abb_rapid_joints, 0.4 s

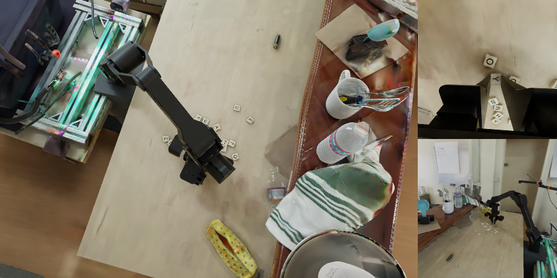R joints -32 124 94 -60 0 70, 347 -217 13, 0 0 -100, -98 22 0, 16. Camera 416 -397 965, -7 26 -96, 97 25 0
MoveAbsJ [-32.1,123.7,94.0,-60.2,0.0,70.4], vmax, fine, tool0;
g_MoveTo 15.6;

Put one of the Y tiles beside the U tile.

MoveAbsJ [-31.8,122.3,96.0,-63.3,0.0,63.4], vmax, fine, tool0;
g_MoveTo 11.0;
